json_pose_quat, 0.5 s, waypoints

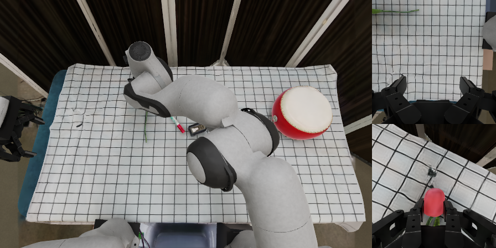R 665 245 37, 26 19 -95, 54 -84 -2, 28. L 284 434 308, 2 -17 -98, -100 -8 -1, 85. Camera 158 8 853, 35 2 -94, 9 -100 1
{"right": {"position": [0.665, 0.245, 0.037], "rotation": [0.056, -0.947, -0.277, -0.153], "gripper": 0.028}, "left": {"position": [0.284, 0.434, 0.308], "rotation": [0.057, 0.733, -0.675, 0.067], "gripper": 0.085}}

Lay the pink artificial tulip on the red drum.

{"right": {"position": [0.662, 0.213, 0.192], "rotation": [0.057, -0.948, -0.272, -0.153]}, "left": {"rotation": [0.055, 0.733, -0.675, 0.064]}}
